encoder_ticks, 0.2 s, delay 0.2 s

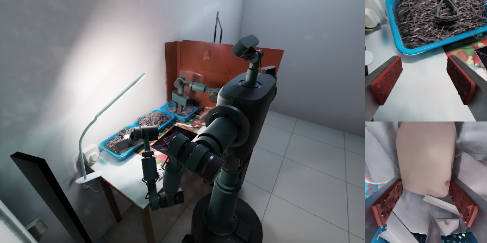R joints 163 -104 91 24 -10 -90 -75, 623 -351 56, 14 -6 -99, -99 5 -15, 48. L joints -100 -90 125 -128 6 97 -16, 500 283 147, 61 -19 -77, -29 -96 0, 46. Camera -176 701 826, 48 -67 -56, -81 -59 0
3907,861,3088,2322,1931,1021,1196,48,910,1029,3467,596,2116,3155,1861,46

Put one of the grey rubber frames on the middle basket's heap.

3906,861,3088,2319,1931,1024,1196,60,910,1029,3467,596,2116,3155,1861,45
